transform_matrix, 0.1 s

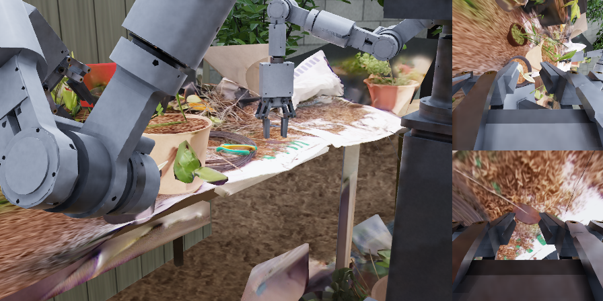R 514 -250 29, -1 0 -100, -59 -80 0, 39. L 411 436 231, 36 -65 -67, -7 -73 68, 36. Camera -296 836 399, 65 -70 -30, -73 -68 0
right matrix: 0.804 -0.594 -0.013 0.514 -0.594 -0.804 0.004 -0.250 -0.013 0.004 -1.000 0.029; gripper: 0.039
left matrix: 0.930 -0.068 0.361 0.411 0.199 -0.732 -0.652 0.436 0.308 0.678 -0.667 0.231; gripper: 0.036

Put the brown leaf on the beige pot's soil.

right matrix: 0.803 -0.595 -0.010 0.515 -0.595 -0.803 -0.004 -0.252 -0.005 0.009 -1.000 0.027; gripper: 0.040
left matrix: 0.931 -0.066 0.359 0.411 0.199 -0.732 -0.651 0.438 0.305 0.678 -0.669 0.229; gripper: 0.038
